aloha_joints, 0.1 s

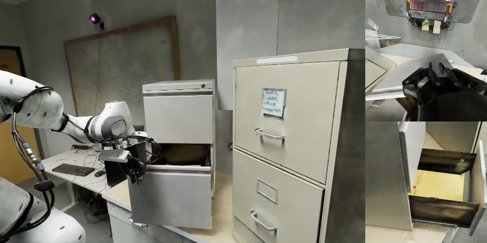R joints 3 -34 8 -153 -1 125 5, 379 62 301, 12 -6 -99, -9 99 -7, 26. Camera -171 -562 739, 81 55 -23, 55 -83 -5
[0.053, -0.586, 0.148, -2.666, -0.022, 2.185, 0.093, 0.32]

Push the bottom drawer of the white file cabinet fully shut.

[0.080, -0.674, -0.038, -2.842, -0.003, 2.475, -0.191, 0.00]
